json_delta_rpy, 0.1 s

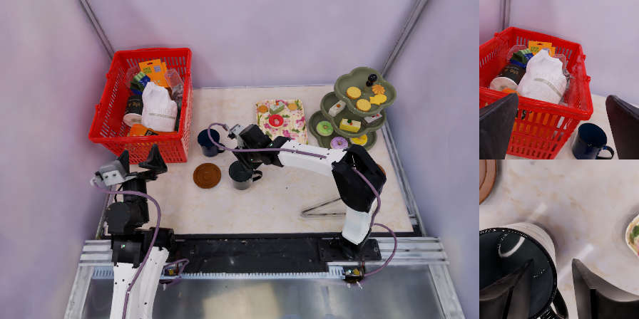R 306 30 82, 42 43 -80, 70 -71 -1, 38. L 206 323 345, 94 15 31, 7 -97 25, 86. Camera -170 27 954, 49 3 -87, 0 -100 -4

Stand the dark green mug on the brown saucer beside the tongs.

{"right": {"grip": 0.40}}
